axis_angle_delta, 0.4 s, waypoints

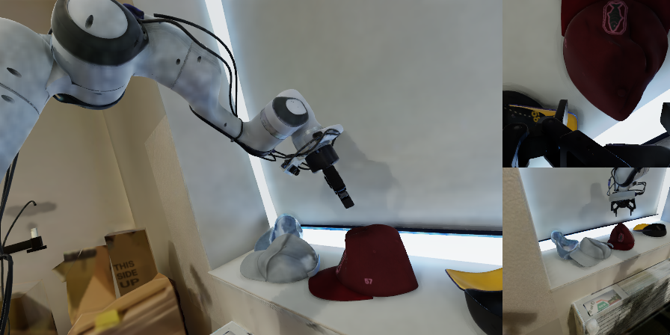R 665 -245 182, -5 -27 -96, 93 35 -15, 87. Camera 36 -453 323, 80 60 3, 59 -76 -27

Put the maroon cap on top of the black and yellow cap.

position: 2.9 -2.0 -0.9; rotation: -0.45 0.01 -0.89 6.2
